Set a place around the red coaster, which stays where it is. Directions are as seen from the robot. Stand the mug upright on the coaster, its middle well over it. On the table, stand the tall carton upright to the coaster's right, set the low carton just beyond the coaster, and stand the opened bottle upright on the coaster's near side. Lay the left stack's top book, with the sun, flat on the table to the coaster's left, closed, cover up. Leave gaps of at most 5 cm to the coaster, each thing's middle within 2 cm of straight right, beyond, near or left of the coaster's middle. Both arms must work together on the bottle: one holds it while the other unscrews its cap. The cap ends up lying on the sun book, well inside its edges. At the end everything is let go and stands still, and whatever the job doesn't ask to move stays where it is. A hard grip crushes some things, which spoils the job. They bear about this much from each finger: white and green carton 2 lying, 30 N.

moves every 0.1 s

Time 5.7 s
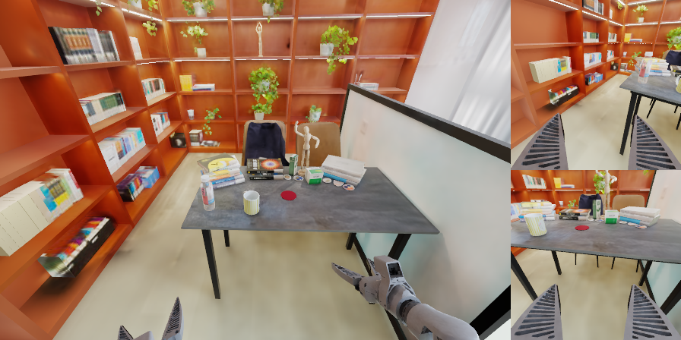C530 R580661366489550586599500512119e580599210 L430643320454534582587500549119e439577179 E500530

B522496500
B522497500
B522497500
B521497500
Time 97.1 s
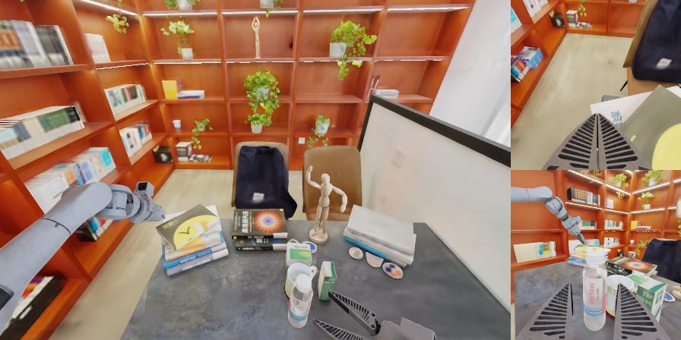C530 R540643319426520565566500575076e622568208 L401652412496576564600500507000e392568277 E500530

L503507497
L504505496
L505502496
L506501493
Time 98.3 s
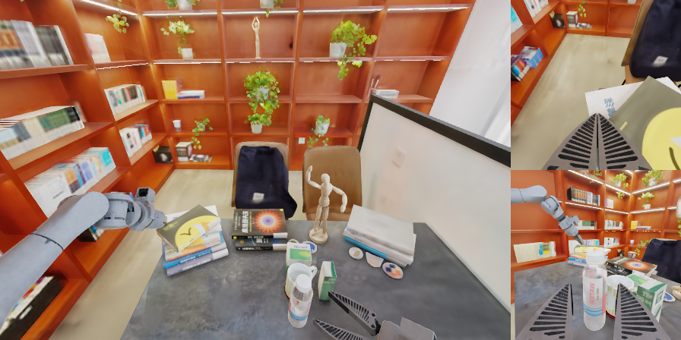C530 R540643319426520565566500575076e622568208 L405652405495576565600500507000e391572270 E500530

L500504497
L499502498
L499500499
L499495500
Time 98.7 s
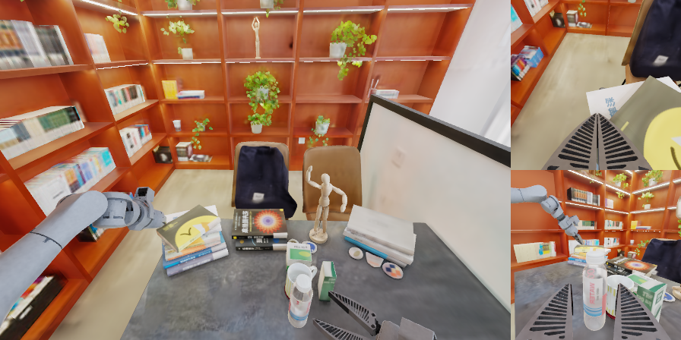C530 R540643319426520565566500575076e622568208 L404651405496576565600500507000e390571271 E500530

L499490500
L498487501499500500540
L498486501500500501540
L499491501500500501527
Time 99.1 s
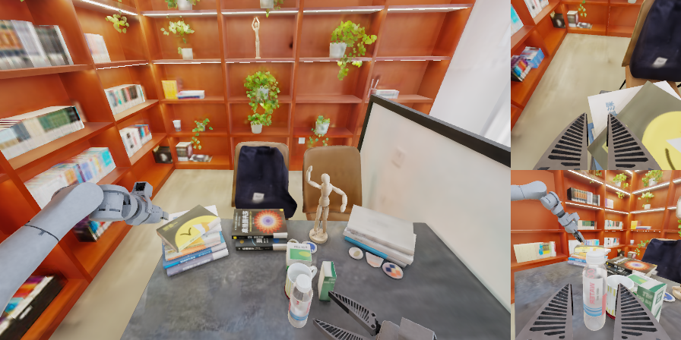C530 R540643319426520565566500575076e622568208 L403646405495576564600500507036e390570271 E500530

L500498499500500500506e497494501
Le498495500
L498500501
hold
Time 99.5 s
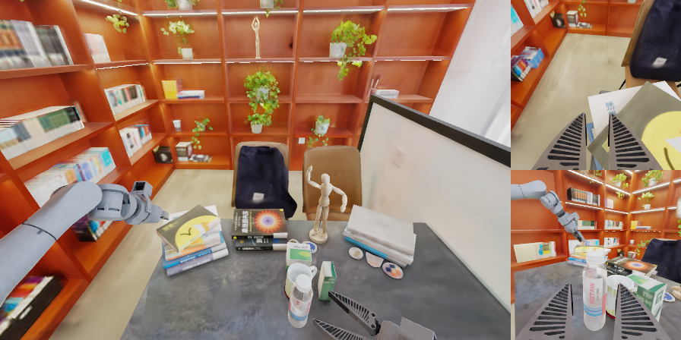C530 R540643319426520565566500575076e622568208 L403646405495577564600500507039e389568271 E500530

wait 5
L501500497500500499500e499501498
L504500490500499494500e497503490
L509499481500499489500e495506479
L513500471500499486500e494508469
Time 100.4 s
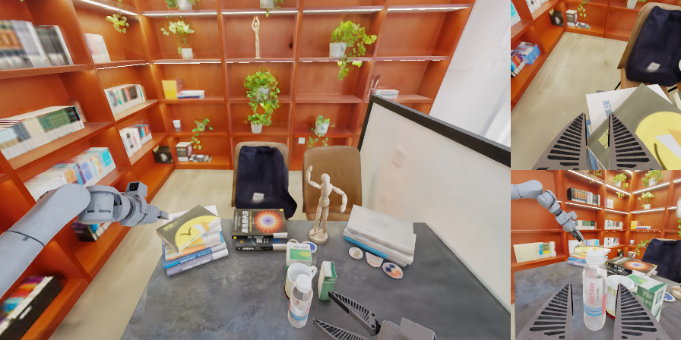C530 R540643319426520565566500575076e622568208 L404644403500576565599492509039e388570267 E500530

L513497462500499484500e492508461
L510493457500499483500e492506456
L507488455500499484500e492502453
L505483456501500486500e493498454
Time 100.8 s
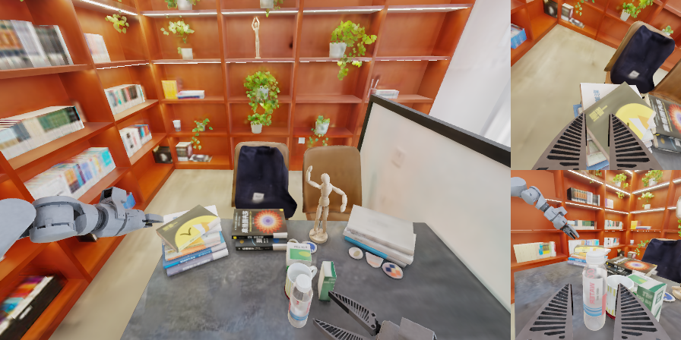C530 R540643319426520565566500575076e622568208 L407635388518570569593466511039e384571248 E500530

L503480459501501489500e494494456
L502482463501501492500e496493463
L502485470501501494500e497493471
L504493480500501496500e498495482
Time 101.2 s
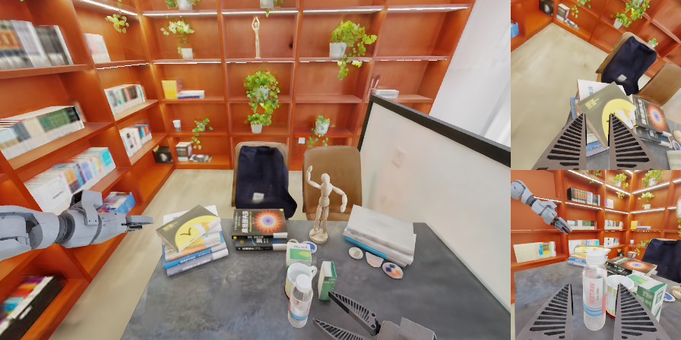C530 R540643319426520565566500575076e622568208 L406626376525566571589456510039e383569235 E500530

L504500490e499498493
L504500496
L503499498
L503499499
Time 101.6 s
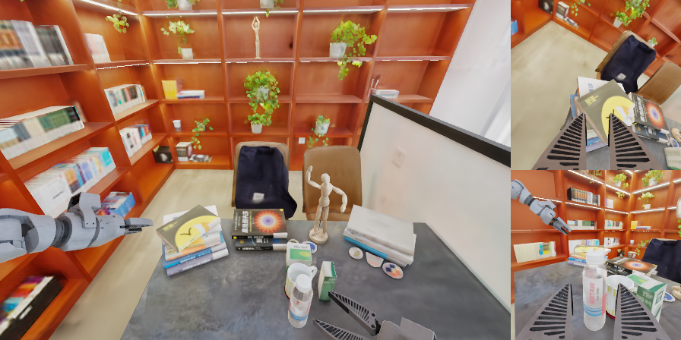C530 R540643319426520565566500575076e622568208 L407626374526566571589455510039e383569233 E500530

L502499499
L502498499
L502499499
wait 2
L501501500e500499501
L503503500499500497500e500501501
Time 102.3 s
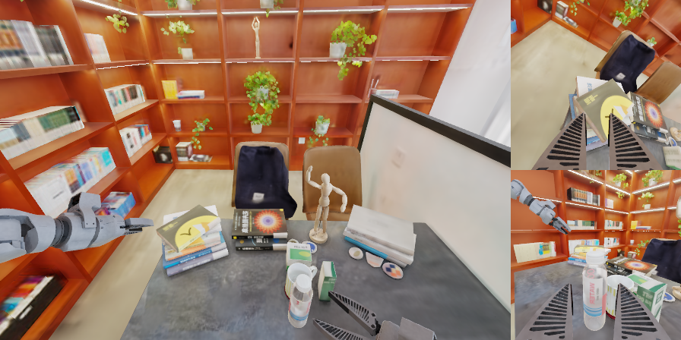C530 R540643319426520565566500575076e622568208 L407626374527566571588454509039e383569233 E500530

L505507501499500493500e501503502
L507512501500500489500e502505502
L508515501500500487500e503507502
L507517502500499485500e504509503
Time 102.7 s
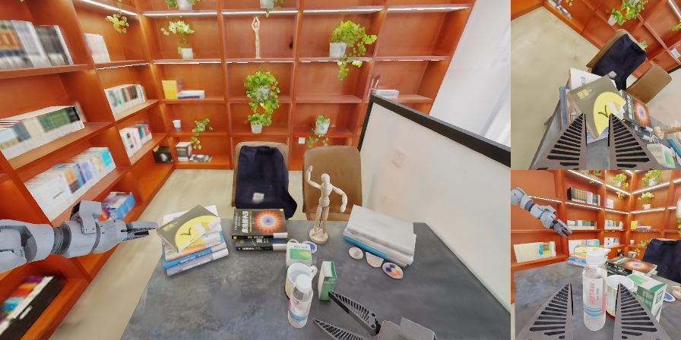C530 R540643319426520565566500575076e622568208 L412631374538560570579440509039e384571234 E500530

L507516502501499483500e505510504
L507516501501499482500e505510504
L507516500502498481500e506511504
L506515498502497480500e506511504
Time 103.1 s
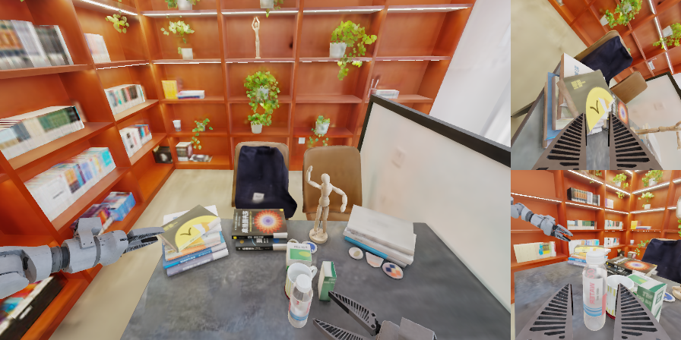C530 R540643319426520565566500575076e622568208 L416636373553546571560420507039e386575236 E500530

L504515496502497480500e507511505
L502513495503497481500e507512506
L500511493503496481500e507511505
L499511491503495482500e507511505
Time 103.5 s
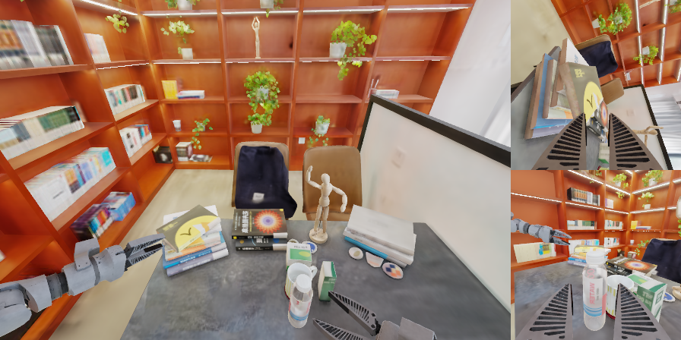C530 R540643319426520565566500575076e622568208 L418640371560529575537407506039e388579237 E500530

L498510490503495483500e507511505
L497509489503496484500e507510507
L496508488503496486500e507509507
L496506489503496488500e506508505
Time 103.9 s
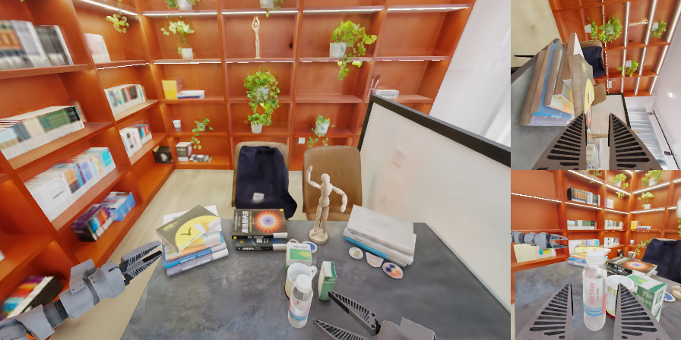C530 R540643319426520565566500575076e622568208 L418643365560508579511401502039e391583240 E500530

L496506489502496490500e505507504
L496505491502497492500e504505504
L497504493501498495500e503504503
L498503497500499497500e502502502
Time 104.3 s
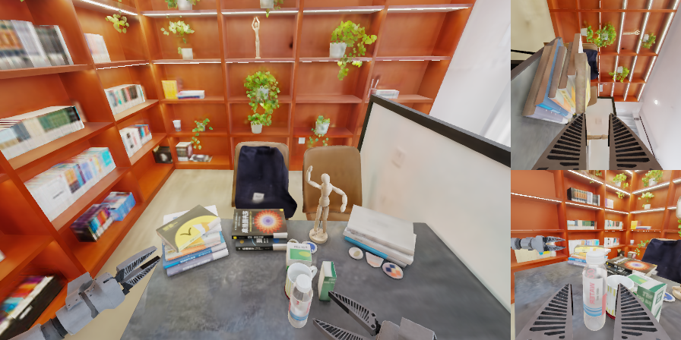C530 R540643319426520565566500575076e622568208 L416644361558500582501400500039e393585241 E500530

L500502499e501501501
hold
hold
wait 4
L503504503
